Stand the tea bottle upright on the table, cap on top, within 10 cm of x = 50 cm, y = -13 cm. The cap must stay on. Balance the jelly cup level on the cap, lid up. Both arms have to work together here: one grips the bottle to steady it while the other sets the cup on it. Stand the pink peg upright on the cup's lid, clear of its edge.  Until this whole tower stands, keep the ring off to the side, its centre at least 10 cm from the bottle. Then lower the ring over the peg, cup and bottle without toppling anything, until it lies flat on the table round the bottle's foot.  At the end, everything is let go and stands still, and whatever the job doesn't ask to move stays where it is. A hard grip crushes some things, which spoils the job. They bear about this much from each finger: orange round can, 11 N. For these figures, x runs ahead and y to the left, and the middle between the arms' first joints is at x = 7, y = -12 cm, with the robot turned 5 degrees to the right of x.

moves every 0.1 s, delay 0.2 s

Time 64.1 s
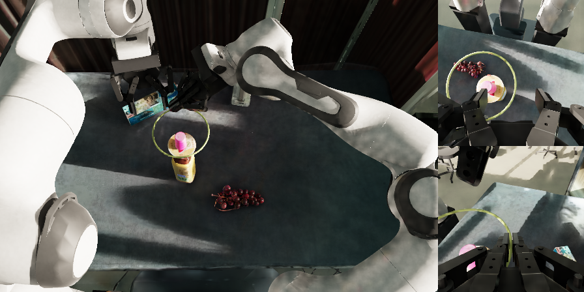C564 R468707376423557471464499593005e596668304 L458689363510589456402499478062e430624276

R504496512498505500496
R504497512498505500496
R504497509498504500496
R502498506
R501499502
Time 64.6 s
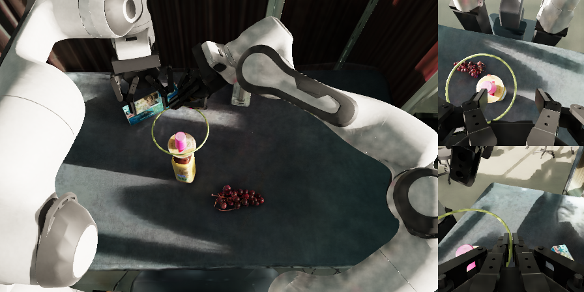C564 R469706378422556473467500594005e596668304 L458689363510589456402499478062e430624276

hold
hold
hold
hold
hold
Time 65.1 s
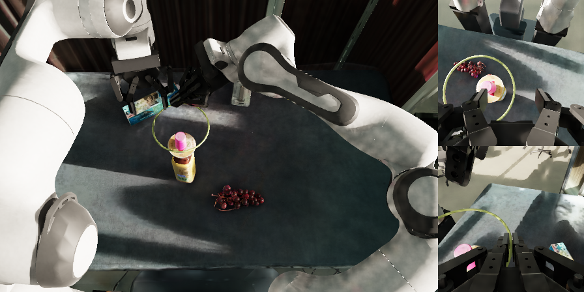C564 R469706379422556473468501595005e596668304 L458689363510589456402499478062e430624276

R500512498
R500523498
R501533497
R500539496
R500542494502498502496
R499543494503497502496
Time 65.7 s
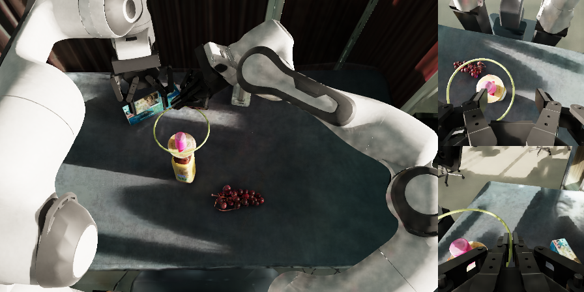C564 R470713380422557474470503595005e595669305 L458689363510589456402499478062e430624276

R498544494503497503496
R496546495503497503496
R495548495503497504496
R494550495503497504496
R494536495503497504496
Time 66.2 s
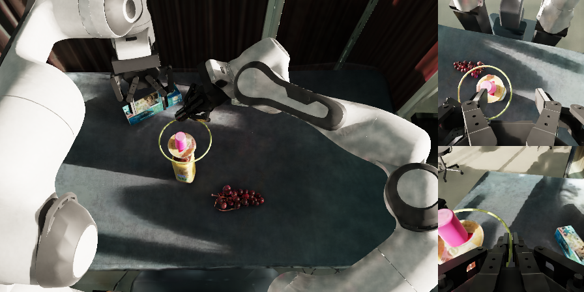C564 R471730380423558474470504595005e595672306 L458689363510589456403499478062e430624276

R493536494503497505496
R493537495503497504496
R494530495504497504496
R493535494504497504496
R493540494504497504496
